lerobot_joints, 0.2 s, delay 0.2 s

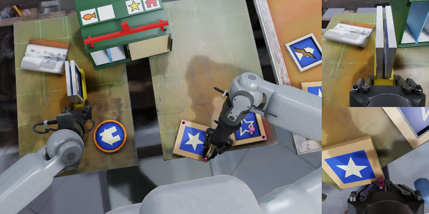R joints 20 16 -72 121 -159 -6 77, 187 -163 28, -45 37 -81, -65 -76 0, 17. L joints 19 -19 35 -130 -104 22 -62, 451 223 40, 68 -3 -73, -3 -100 1, 41. Camera 112 5 1153, 24 -4 -97, -18 -98 0
{"right_j1.pos": 20.2, "right_j2.pos": 16.4, "right_j3.pos": -71.6, "right_j4.pos": 121.0, "right_j5.pos": -158.6, "right_j6.pos": -6.3, "right_j7.pos": 76.6, "right_grip.pos": 19, "left_j1.pos": 18.9, "left_j2.pos": -19.3, "left_j3.pos": 35.4, "left_j4.pos": -130.3, "left_j5.pos": -104.1, "left_j6.pos": 21.5, "left_j7.pos": -61.8, "left_grip.pos": 46}

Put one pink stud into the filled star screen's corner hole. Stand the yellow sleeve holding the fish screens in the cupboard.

{"right_j1.pos": 20.3, "right_j2.pos": 16.5, "right_j3.pos": -71.6, "right_j4.pos": 120.9, "right_j5.pos": -158.6, "right_j6.pos": -6.3, "right_j7.pos": 76.7, "right_grip.pos": 33, "left_j1.pos": 18.9, "left_j2.pos": -19.3, "left_j3.pos": 35.4, "left_j4.pos": -130.3, "left_j5.pos": -104.1, "left_j6.pos": 21.5, "left_j7.pos": -61.8, "left_grip.pos": 0}
